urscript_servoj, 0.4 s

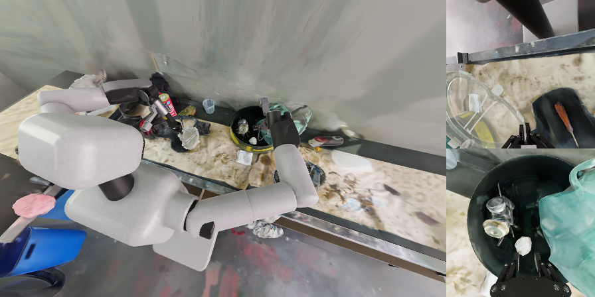R joints 97 60 -102 -78 91 55 4, 580 -326 176, 47 17 -87, 34 -94 0, 28. L joints -112 48 121 -92 -4 -55 -45, 393 106 190, -11 -49 -87, 1 87 -49, 2. Camera -21 -293 850, 50 16 -85, 31 -95 0
servoj([1.6966, 1.0497, -1.7753, -1.3664, 1.5810, 0.9542, 0.0692]) # right
rq_move(153) # right
servoj([-1.9569, 0.8313, 2.1074, -1.6096, -0.0749, -0.9608, -0.7822]) # left
rq_move(246) # left

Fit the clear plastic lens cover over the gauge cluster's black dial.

servoj([1.6991, 1.0491, -1.7784, -1.3671, 1.5852, 0.9525, 0.0660]) # right
rq_move(154) # right
servoj([-1.9529, 0.8295, 2.1040, -1.6088, -0.0735, -0.9608, -0.7779]) # left
rq_move(255) # left
